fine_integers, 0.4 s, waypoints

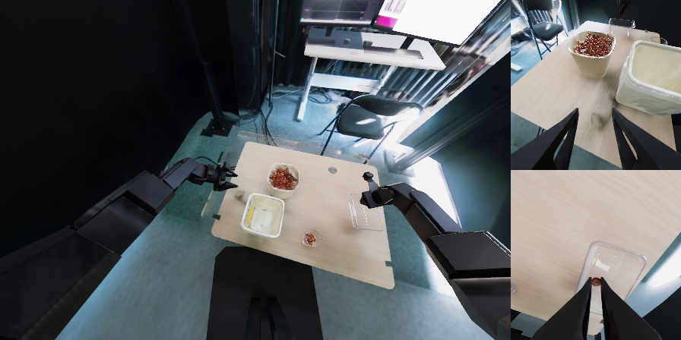R 446 -445 106, 15 3 -99, 20 -98 0, 13. L 532 128 151, 8 -82 -57, -99 -10 1, 50. Base. Camera 219 27 775, 51 1 -86, 0 -100 -2
44588,-44490,10624,-31042,-3201,-2324,1312,53247,12821,15145,17383,-15649,9013,5031,0,0,0

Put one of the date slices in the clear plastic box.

43730,-45918,9774,-31114,-2595,-2172,1208,53275,12836,15164,17397,-15636,9024,5073,0,0,0
